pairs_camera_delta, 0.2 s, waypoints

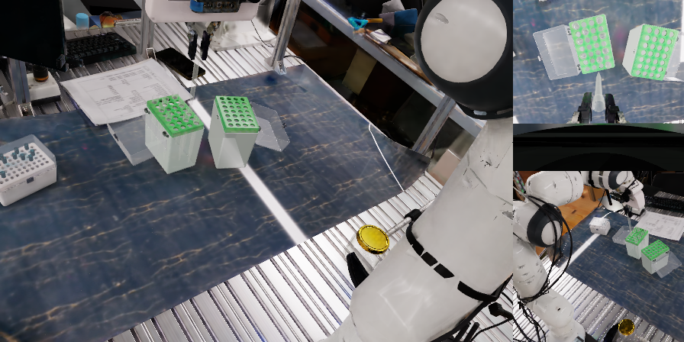R -114 -227 839, -22 68 70, 89 -16 43, 13. Camera 774, 23 -69 -69

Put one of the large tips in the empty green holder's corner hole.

position x=+37 y=-11 z=+11 rotation rx=+0.5 ry=-4.6 rz=-3.8 grip=-5
